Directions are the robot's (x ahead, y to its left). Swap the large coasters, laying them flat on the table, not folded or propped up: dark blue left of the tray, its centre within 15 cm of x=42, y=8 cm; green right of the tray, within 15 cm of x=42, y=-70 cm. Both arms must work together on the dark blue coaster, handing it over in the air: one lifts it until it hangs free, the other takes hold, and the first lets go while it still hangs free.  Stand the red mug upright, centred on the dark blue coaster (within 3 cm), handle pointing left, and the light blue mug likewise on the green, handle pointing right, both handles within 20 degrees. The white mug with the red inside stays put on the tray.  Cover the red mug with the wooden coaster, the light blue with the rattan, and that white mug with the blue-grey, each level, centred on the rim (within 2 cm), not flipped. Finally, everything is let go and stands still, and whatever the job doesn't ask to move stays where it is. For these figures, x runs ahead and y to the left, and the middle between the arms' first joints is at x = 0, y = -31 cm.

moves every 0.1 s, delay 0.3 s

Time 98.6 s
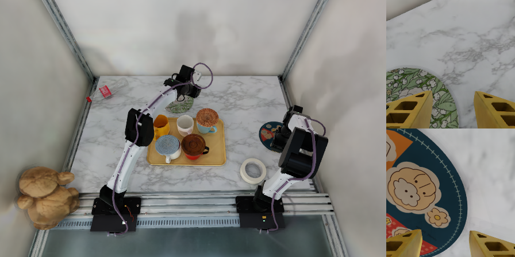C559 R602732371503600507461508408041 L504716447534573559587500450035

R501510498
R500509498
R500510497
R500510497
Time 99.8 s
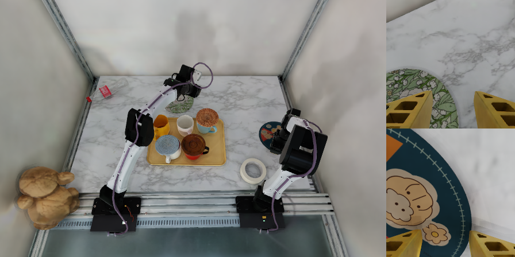C559 R603737371503600508462509408041 L504715447534573560587500450035

R499506496 L500504499
R499506496 L500504499
R499506495 L499504499
R499506496 L500504499
R499506496 L499504499
R499503495 L499504499
R499499496 L499504499
R499500495499500500460 L499504499
R499500496499500500460 L500504499
R500499499500500500481 L499504499
R500499500500501500492 L499503499
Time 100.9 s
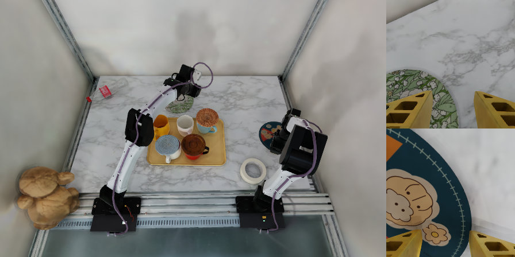C559 R603737371503600508462508408030 L504715447534573560587500450035

R500499500500501500492 L500503499
R500499500500501500492 L500503499
R501499500 L500503499
R500499500 L500503499
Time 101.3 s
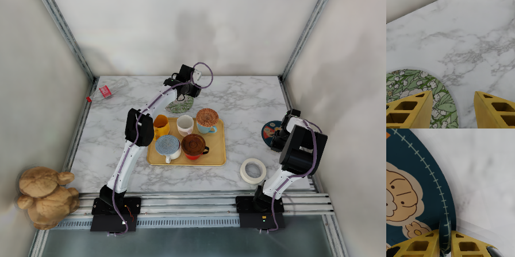C559 R603737370502600507462508408008 L504715447534573560587500450035

R500499500 L500503499
R500499500 L500502500
hold
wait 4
R501486501 L503492494502502499500
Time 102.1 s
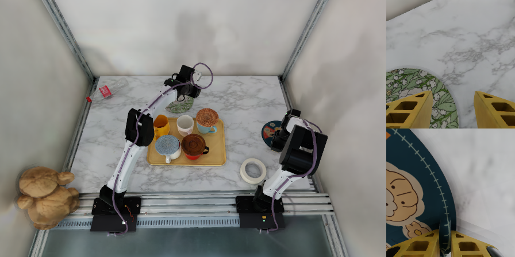C559 R603737370502600507462508408008 L504716447534573559587500450035

R502472503 L507486488503504499500
R503457506 L510478484506505498507
R504444509 L513452486511506495507
R505435511 L520428489517508492508
